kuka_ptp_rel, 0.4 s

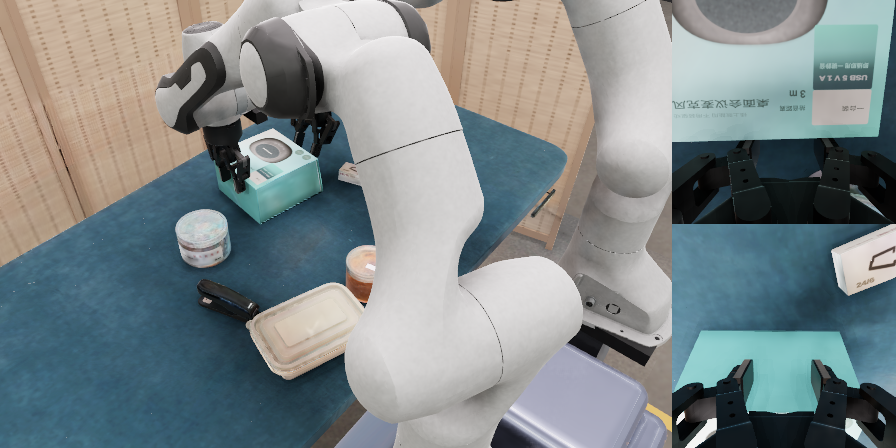R joints 6 34 -3 -106 35 137 28, 646 -163 84, 4 36 -93, -99 11 0, 48. L joints -20 42 4 -89 -6 130 38, 668 35 88, -2 -3 -100, -99 12 2, 47. Camera -151 606 820, 51 -55 -66, -74 -68 0

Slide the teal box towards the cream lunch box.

R: PTP_REL {A1 1.06, A2 -4.27, A3 0.28, A4 -5.40, A5 0.70, A6 1.55, A7 0.11}
R: GRIP(48.4)
L: PTP_REL {A1 -0.25, A2 -5.12, A3 0.08, A4 -6.99, A5 0.11, A6 1.87, A7 0.11}
L: GRIP(47.3)
